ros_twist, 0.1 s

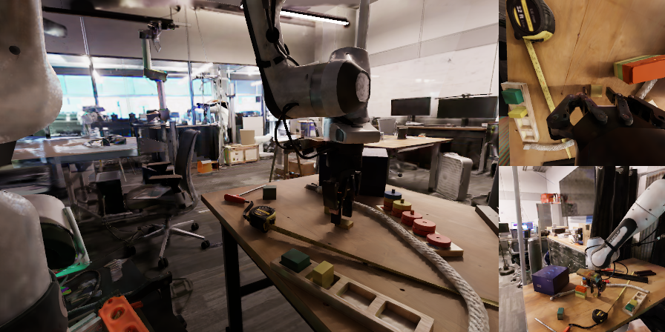R 557 -38 25, -1 -1 -100, 100 8 -1, 46. Camera 71 -308 258, 62 75 -21, 77 -64 -3

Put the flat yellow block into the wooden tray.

twist: {linear: {x: 0.000, y: 0.000, z: 0.000}, angular: {x: 0.00, y: 0.00, z: 0.00}}
gripper: {position: 0.046}
